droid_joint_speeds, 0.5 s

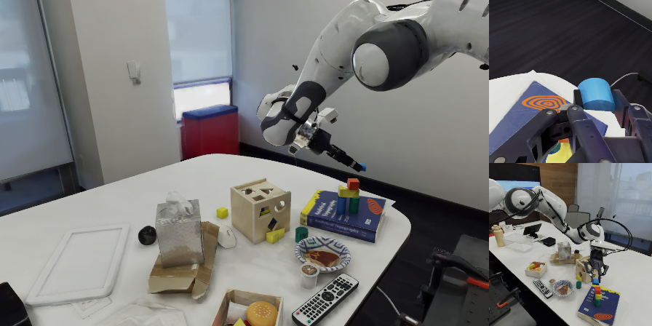R joints -11 67 -19 -62 -26 89 -58, 492 -397 218, -74 -42 -53, -58 80 18, 34. Camera 154 534 599, 60 -71 -36, -77 -64 -2

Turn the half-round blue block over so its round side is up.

[-0.01, 0.18, -0.04, 0.21, 0.02, -0.06, -0.01, 1.00]
